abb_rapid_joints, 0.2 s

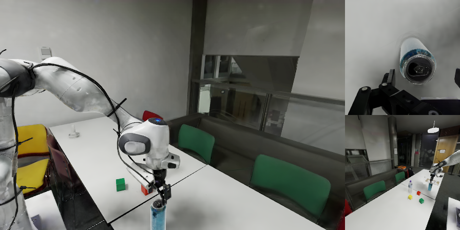R joints -8 10 -26 -126 6 135 -37, 455 -299 192, -1 1 -100, 0 100 1, 88. Camera 94 -772 751, 64 70 -31, 74 -67 3
MoveAbsJ [-8.0,10.3,-25.5,-126.4,6.4,135.0,-36.8], vmax, fine, tool0;
g_MoveTo 87.6;

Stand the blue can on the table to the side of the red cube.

MoveAbsJ [-8.6,11.2,-25.5,-125.2,7.4,135.2,-38.4], vmax, fine, tool0;
